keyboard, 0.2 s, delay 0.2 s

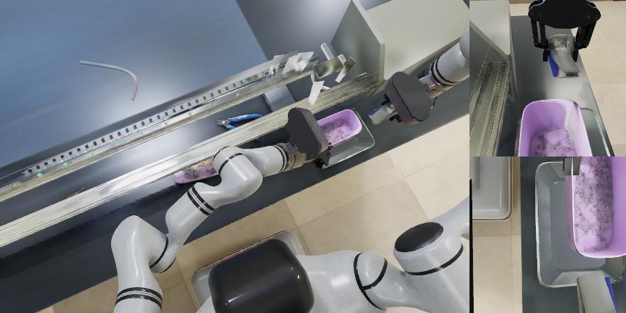R 382 747 314, -2 100 6, -40 -6 92, 35. L 229 782 228, 69 65 32, 39 3 -92, 2. Camera 886, 0 97 25, 100 0 0

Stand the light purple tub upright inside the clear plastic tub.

R> x6 L> d1 f1 x2
